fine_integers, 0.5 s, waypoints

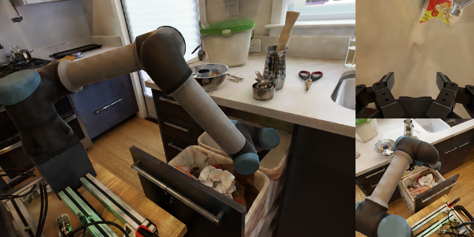R 634 -362 -277, 42 63 -65, -90 24 -35, 70. Camera -103 -733 382, 60 62 -51, 65 -75 -13
63390,-36214,-27714,-15338,17028,2637,6986

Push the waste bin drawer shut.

63586,-36149,-25336,-14680,16606,2053,6974
